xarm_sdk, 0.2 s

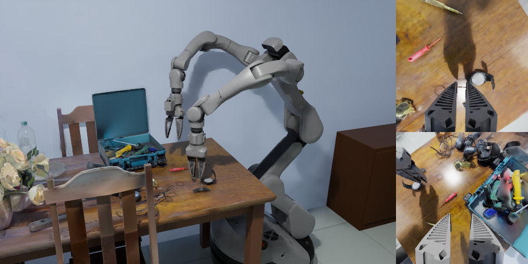R 573 -69 162, 15 17 -98, 73 -68 -1, 60. L 531 202 43, -1 -2 -100, -79 61 0, 26. Camera 1073 1679 850, -33 -88 -34, -94 35 0
right.set_servo_cartesian([573.4, -69.4, 162.5, -179.7, -12.7, 47.2])
right.set_gripper_position(427)
left.set_servo_cartesian([530.5, 201.7, 43.0, -179.9, -1.1, -127.6])
left.set_gripper_position(184)

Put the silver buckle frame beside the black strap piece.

right.set_servo_cartesian([573.3, -69.2, 162.5, -179.7, -12.7, 47.1])
right.set_gripper_position(434)
left.set_servo_cartesian([526.5, 216.6, 45.9, -180.0, -1.1, -117.6])
left.set_gripper_position(148)
